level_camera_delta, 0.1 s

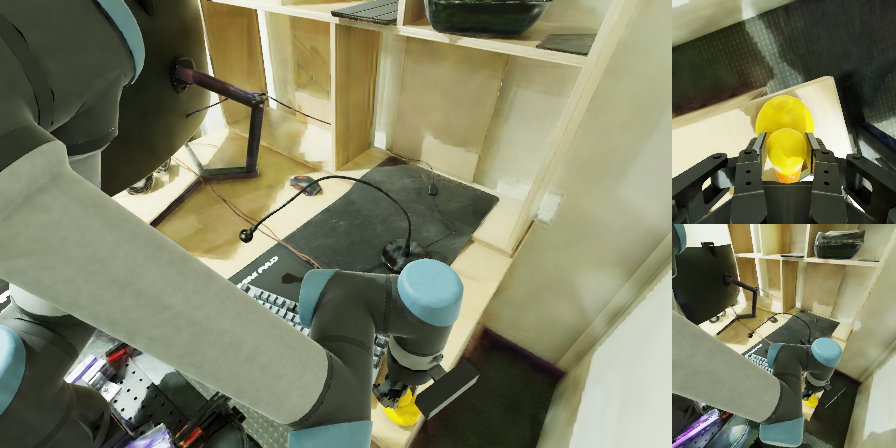R 113 613 264, 0 100 0, -84 0 -54, 34. Camera 668, 0 65 76, 100 0 0

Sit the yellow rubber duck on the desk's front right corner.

R500500500500500500521
